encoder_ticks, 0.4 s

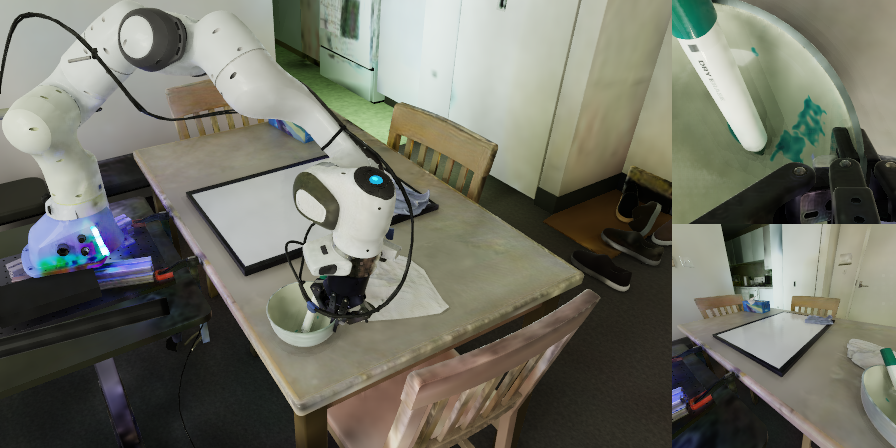R joints -34 50 -29 -88 25 119 76, 356 -540 61, -10 18 -98, 51 -83 -20, 6. Camera -48 -1231 822, 42 72 -55, 86 -51 0
1665,2615,1723,1045,2335,3398,2914,6

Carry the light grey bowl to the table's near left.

1713,2513,1702,956,2302,3386,2938,0
